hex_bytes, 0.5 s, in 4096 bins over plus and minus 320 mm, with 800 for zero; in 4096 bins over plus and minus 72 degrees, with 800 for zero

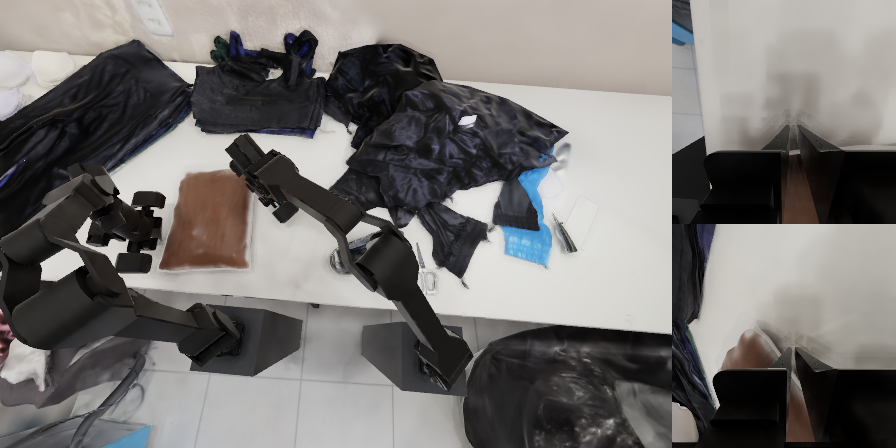R -188 644 342, -35 87 35, 63 49 -60, 4. L -431 644 203, -10 99 0, -3 0 100, 8. Camera 667, 1 93 36, 100 -1 0

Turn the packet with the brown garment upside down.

80E7B883184B8087FEF3D7617CE7F88137F877AE52
